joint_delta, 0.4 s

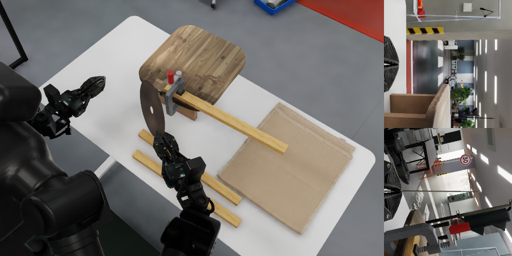R joints 27 -44 -3 -119 -49 0 48, 351 -130 265, 42 91 2, 89 -40 -22, 2. L joints 7 50 -46 -104 25 -31 46, 441 231 156, 100 -2 0, -2 -100 0, 0. Camera -68 -611 1270, 41 35 -84, 64 -77 -1

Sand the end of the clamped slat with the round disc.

R453597619412340693259498 L499499501499498499500500
